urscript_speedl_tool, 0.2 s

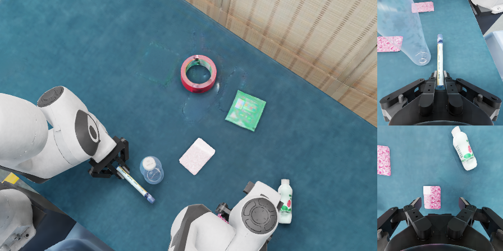R 132 1276 68, 0 100 0, 83 0 -55, 85. L -180 1332 215, 38 84 -37, -69 -1 -73, 12. Camera 1374, 0 97 25, 100 0 0

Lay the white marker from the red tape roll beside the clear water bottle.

speedl(in_tool([0.000, 0.000, 0.000, 0.00, 0.00, 0.00]), a=5) # right
rq_move(1) # right
speedl(in_tool([0.016, 0.001, 0.038, 0.01, -0.01, 0.00]), a=5) # left
rq_move(254) # left
